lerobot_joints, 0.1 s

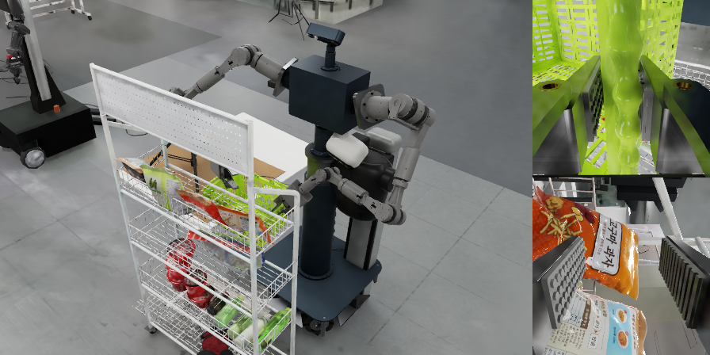R joints -71 60 52 -107 -10 -14 -34, 452 -42 151, 36 93 8, -5 -6 100, 48. L joints 52 91 -13 -103 -21 56 66, 218 -35 -126, 8 -60 -80, -11 79 -60, 18. Camera 1488 1054 1192, -61 -55 -56, -67 74 0
{"right_j1.pos": -70.5, "right_j2.pos": 59.8, "right_j3.pos": 52.2, "right_j4.pos": -107.3, "right_j5.pos": -10.2, "right_j6.pos": -14.4, "right_j7.pos": -34.1, "right_grip.pos": 59, "left_j1.pos": 51.8, "left_j2.pos": 90.9, "left_j3.pos": -12.9, "left_j4.pos": -103.5, "left_j5.pos": -21.2, "left_j6.pos": 55.9, "left_j7.pos": 66.0, "left_grip.pos": 22}

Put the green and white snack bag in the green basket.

{"right_j1.pos": -56.3, "right_j2.pos": 57.3, "right_j3.pos": 44.5, "right_j4.pos": -107.3, "right_j5.pos": -10.4, "right_j6.pos": -1.0, "right_j7.pos": -32.0, "right_grip.pos": 62, "left_j1.pos": 51.8, "left_j2.pos": 90.9, "left_j3.pos": -12.9, "left_j4.pos": -103.5, "left_j5.pos": -21.2, "left_j6.pos": 55.9, "left_j7.pos": 66.0, "left_grip.pos": 0}
